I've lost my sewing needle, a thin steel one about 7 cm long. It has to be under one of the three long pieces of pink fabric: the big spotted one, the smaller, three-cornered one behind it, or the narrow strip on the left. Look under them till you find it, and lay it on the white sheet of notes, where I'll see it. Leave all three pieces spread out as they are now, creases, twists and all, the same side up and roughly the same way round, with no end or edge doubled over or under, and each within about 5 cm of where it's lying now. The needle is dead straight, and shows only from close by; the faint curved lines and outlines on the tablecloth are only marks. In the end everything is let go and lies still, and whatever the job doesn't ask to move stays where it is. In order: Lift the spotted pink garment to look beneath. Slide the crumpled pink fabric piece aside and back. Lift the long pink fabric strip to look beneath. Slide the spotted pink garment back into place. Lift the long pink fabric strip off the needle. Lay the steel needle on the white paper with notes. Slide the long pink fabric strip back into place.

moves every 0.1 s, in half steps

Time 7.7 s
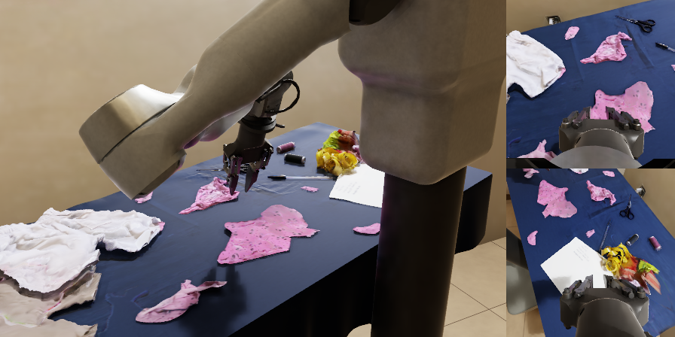C523 R582615606457589486463496593023e688535562 L496629526483593531587500549032e467566423

R494506492500490494500 L516512513497500500500e472484542
R493508487500492494500 L517510511494502500500
R492510483500492494500e490476527 L520512514
R487510482500492494500e490476527 L520512517497500497500
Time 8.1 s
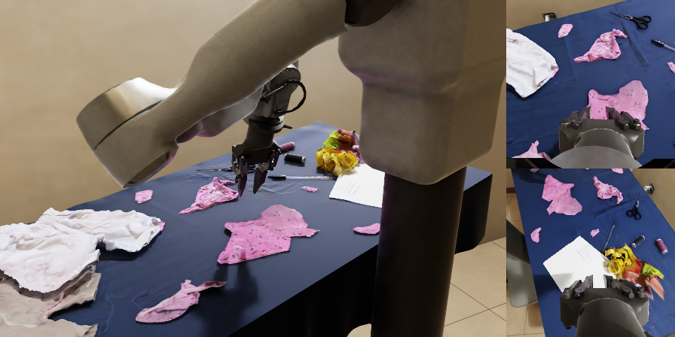C523 R580617604460590484458497591023e686532567 L500631529483594529588500548032e464566431

R489510480500492494500 L520514514e482490544
R489506483499494496500 L516512513497498500500e475478545
R489508480499494496500 L513510513497500500500
R486512477 L517510514496500499500
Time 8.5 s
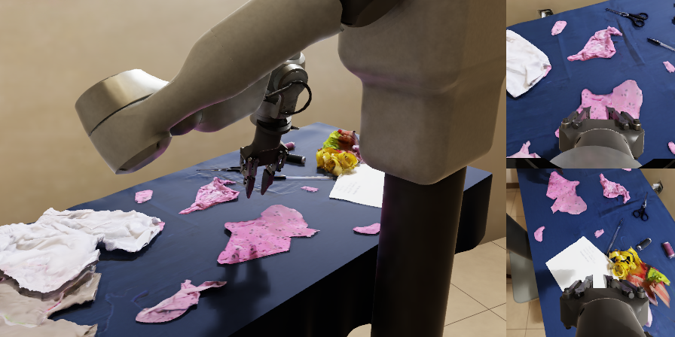C523 R578618601463592483454498589023e685530571 L504633531484595528587500549032e461565439

R484512473 L517512511e487490541
R486512472 L517512514499500499500e482482544
R483512472500496497500 L516512513496500499500
R489510477 L511508508
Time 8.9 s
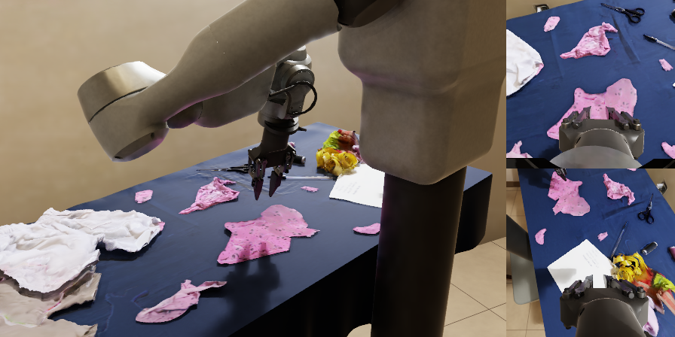C523 R575621597465592483453498588023e683529573 L508636534486596525587500549032e460563446

R490508479 L510508510e487482533
R490512476 L513510510e483474540
R487514470 L514510511497502500500
R489514469 L516510510
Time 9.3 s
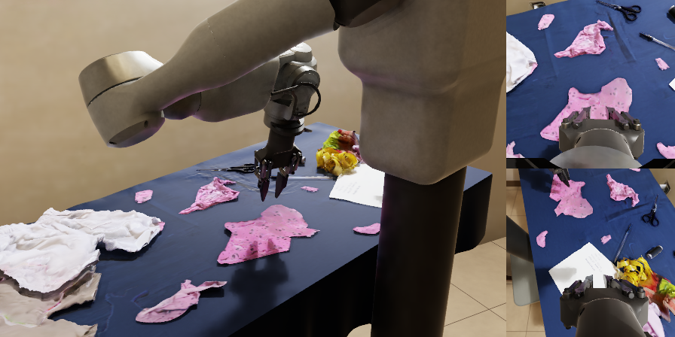C523 R572623593465592483453498588023e682528575 L511637536486596525587500549032e458561453

R489512469 L513510513496500499500
R490510473e490484516 L514510511e489478542
R490512473499496499500e489482520 L513510513e486468548
R492514472 L510510513497500500500
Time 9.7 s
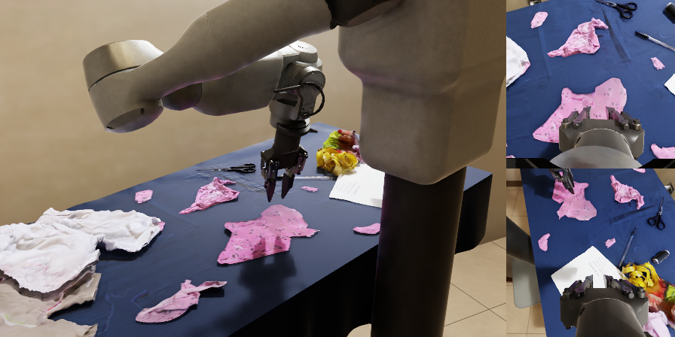C523 R570625588465592482452498588023e681526578 L514639539487597523587500549032e457559461

R490514470 L516512510
R489514469 L514510511
R490514470 L516512510496500499500e494476545
R492512472 L516512510e492466551
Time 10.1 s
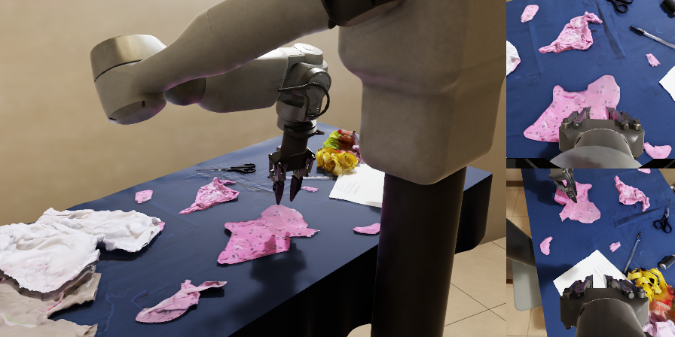C523 R567627583465592482452499588023e678524581 L518641541489597521587499549032e458558467

R492512472 L506506514
R490512470500498497500 L513510510497500500500
R490512470 L514510511e501482541
R490512470 L514512511496498499500e499472544
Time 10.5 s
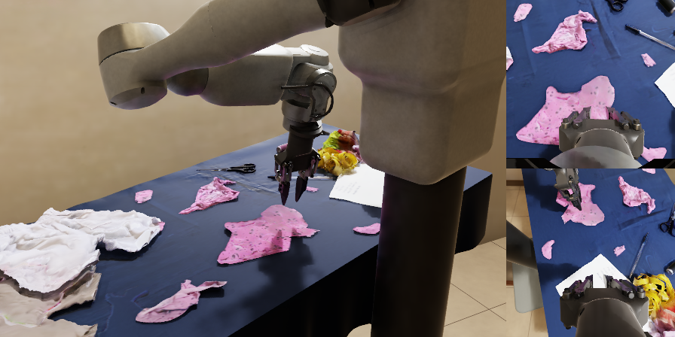C523 R565629579466592483452498588023e675522585 L522643543490598519587500549032e458555475

R493512473 L508508511
R494510475497496497500 L508508511
R496510479 L507508507499500499500e500478528
R496510484 L508508506e499470533
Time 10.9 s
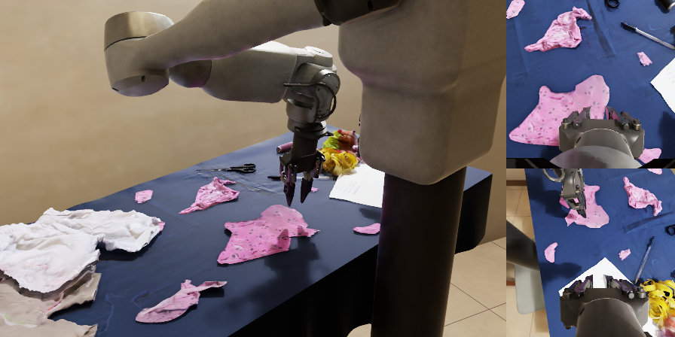C523 R563631575466592482451499587023e672521588 L524644545491598518587499549032e458552481

R497508483 L500504508
R496506482 L506506506497500500500
R497506483 L507506504e503480525
R497508486 L506504506e503474528
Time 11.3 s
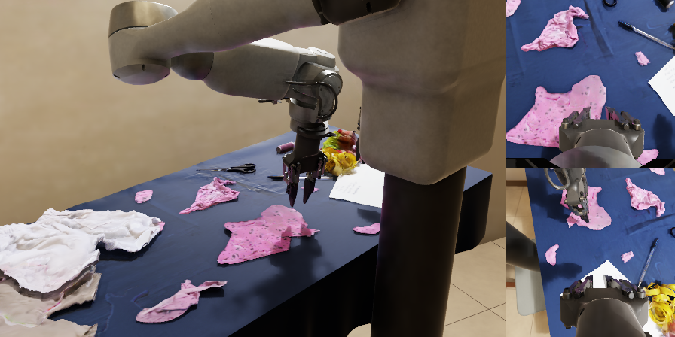C523 R562632573466592481451500587023e669519591 L526645546491598517587500549032e459549486

R497508486 L500504506
R499506487 L501504504
R500504486 L504504504
R499504487 L506504503499500499500e503480523
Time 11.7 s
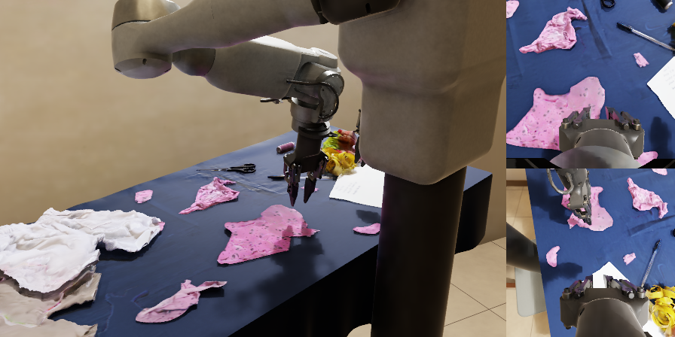C523 R561633571466592481450500587023e667519593 L527646547491598517587500549032e460547488

R499506487 L506506503e504476524
R499506487 L499502507
R499506487 L501504504
R499506487 L504504504497498500500
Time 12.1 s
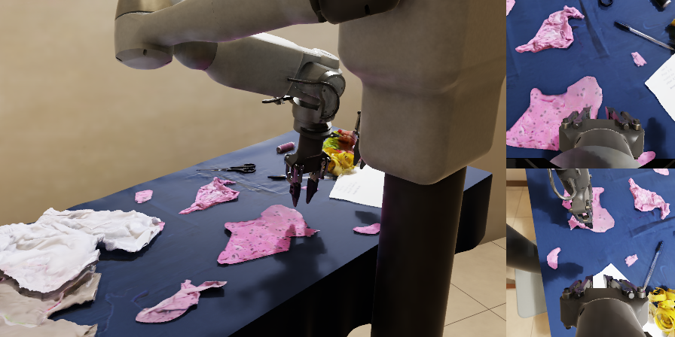C523 R560634569467592481451500587023e665518594 L528647548491598516588500548032e460544492

R499506487 L506504503
R499506487 L506504506e504490516
R500504489 L503504503e503486514
R500502492
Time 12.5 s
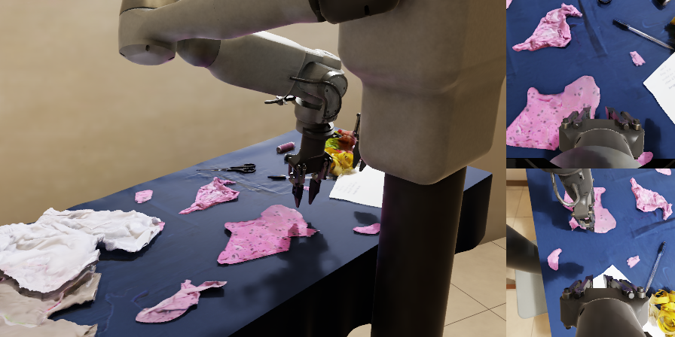C523 R560634568467592481450500587023e664518596 L529647549491598515587500549032e461543494

R501500493
R501500496
hold
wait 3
L499504501
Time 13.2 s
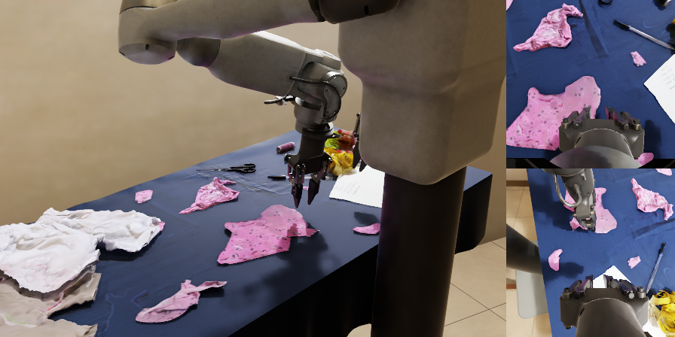C523 R560634567467592481450500587023e663517596 L529647549491598515587500549032e461543494

L499508501
L497510500499500499500
L497512500
L496512499
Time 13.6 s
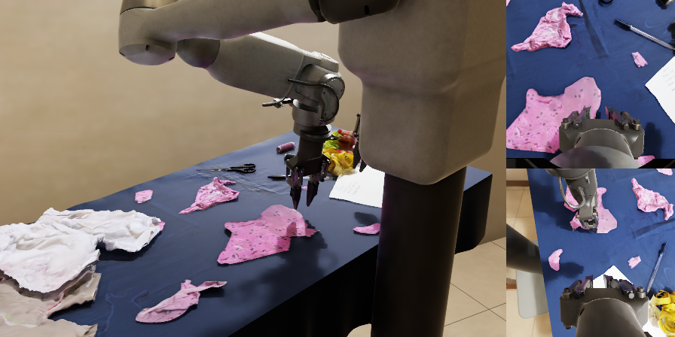C523 R560634567467592481450500587023e663517596 L528649549492599515587500549032e461543494

L496514499
L496514499
L499514499
L500508497
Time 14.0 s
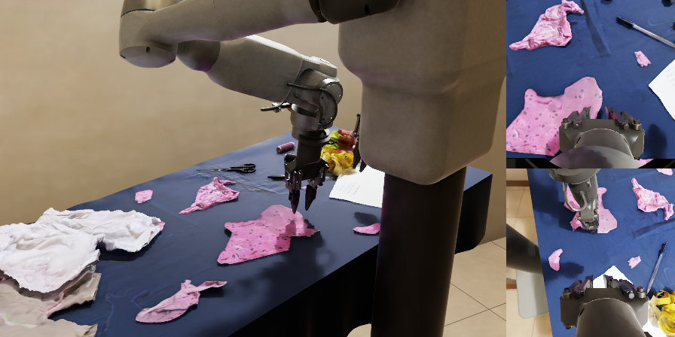C523 R560634567467592481450500587023e663517596 L527651549492599515587500549032e462544494

L501508499
L501512499
L501510499
L501510499
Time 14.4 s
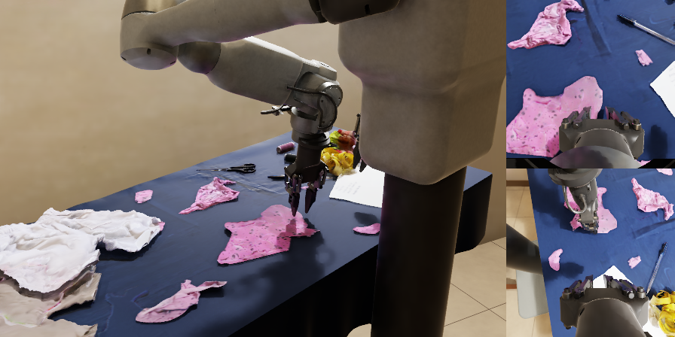C523 R560634567467592481450500587023e663517596 L527653549492599515587500549032e462545494

L501510499
L500510497
L501510499
L500500500
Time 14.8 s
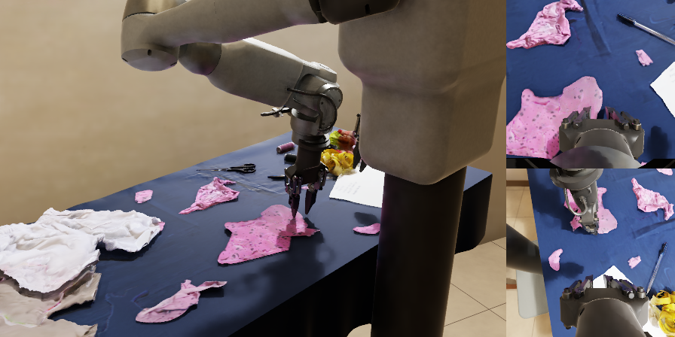C523 R560634567467592481450500587023e663517596 L527654550492599515587500549032e462546494

L500500500
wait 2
L500504500
L500508500
L500506500500500500468
L500506497500500500468
L503506497500500500479
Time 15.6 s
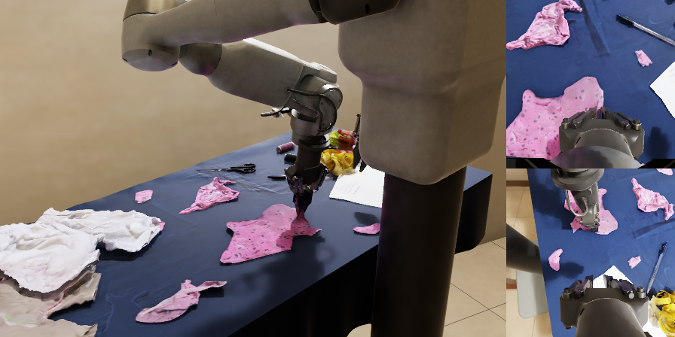C523 R560634567467592481450500587023e663517596 L527654550492598515587500549010e462546494

L500504494500500500490
L500504497500500500490
L500502497500500500490
L499476493503506492490
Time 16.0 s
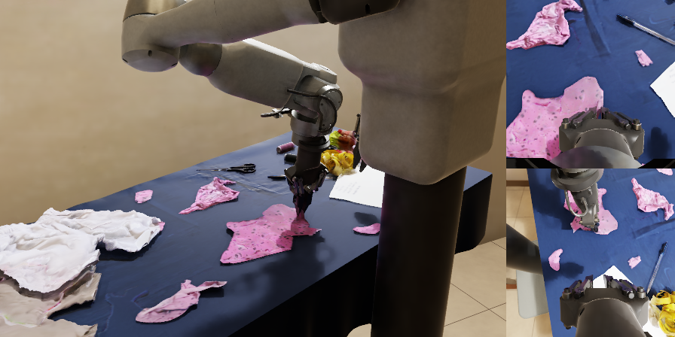C523 R560634567467592481450500587023e663517596 L527654549493599516588499548010e461545493

L497448492507512484490
L492428497510514482490
L496426499511514480490e460468424
L492428494513516479490e463472412
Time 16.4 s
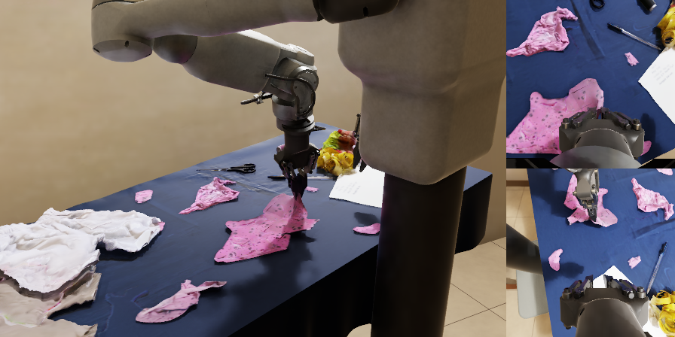C523 R560634567467592481450500587023e663517596 L526642547508597521591484539010e453538479

L492430492511520477490
L484430490511522477490
L480432492511522477490
L484460496507512487490
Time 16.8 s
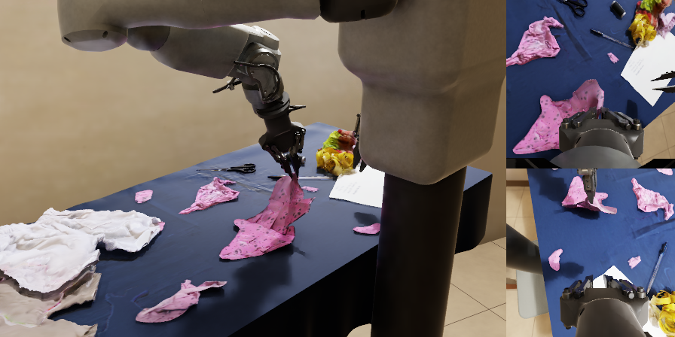C523 R560634567467592481450500587023e663517596 L523630544527593525591467524010e448531463

L493484504
L503494503
L501494501
L501494501
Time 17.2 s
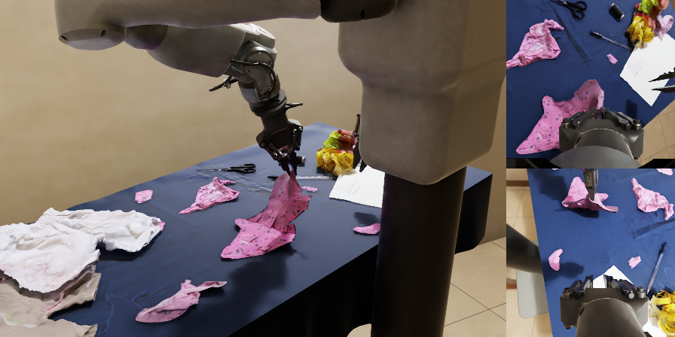C523 R560634567467592481450500587023e663517596 L523629544528593525591466523010e448530462

L500496503
L500496503
hold
hold
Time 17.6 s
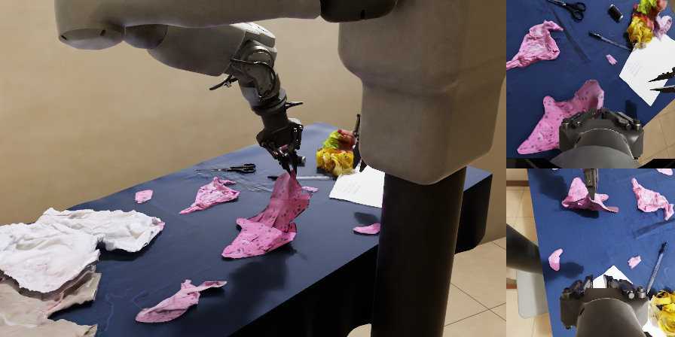C523 R560634567467592481450500587023e663517596 L523628545528593526591466523010e448530462

hold
hold
L507524507497496511490
L513548513493492521490
L524560507490492521490
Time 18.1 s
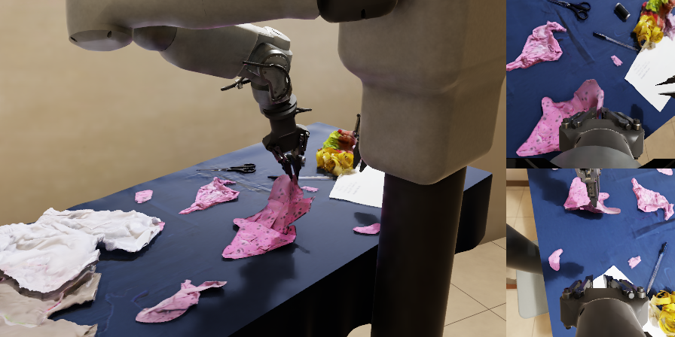C523 R560634567467592481450500587023e663517596 L524634547517595524593476527010e450533471

L516562507492490523490
L514560506492492523490
L511554503490494518490
L506542503493496513490
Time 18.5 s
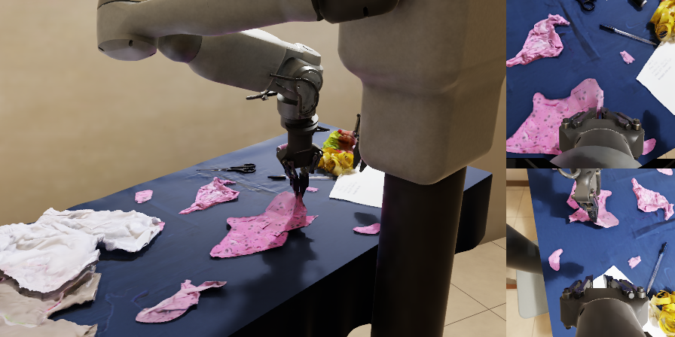C523 R560634567467592481450500587023e663517596 L527644549502598520594492533010e456540485

L501534501494496511490e520532525
L500530500496496510490e518532518
L506526500497496506490
L501522501497498506490
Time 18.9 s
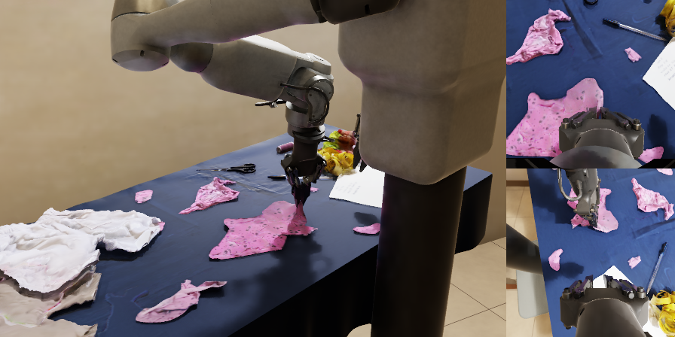C523 R560634567467592481450500587023e663517596 L527649549495598517594499535010e459545489

L501518499
L500514500
L499514499
L500516497
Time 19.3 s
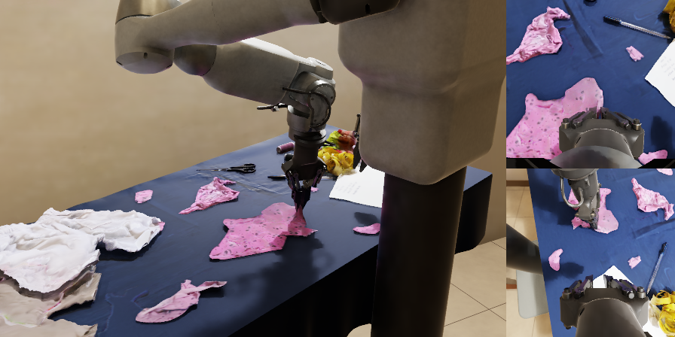C523 R560634567467592481450500587023e663517596 L527652549494598517594500535010e460546491

L501516496
L503514497
L501508499500498500520
L501504499500498500520
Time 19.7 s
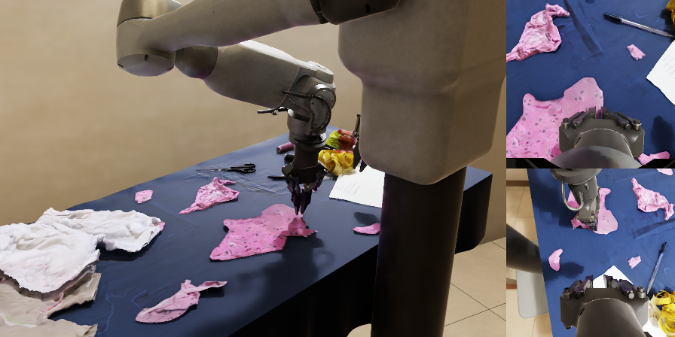C523 R560634567467592481450500587023e663517596 L527653549494598517594500535018e461547491

L501504499500500500516
L500504497499500501505
L500504497
hold
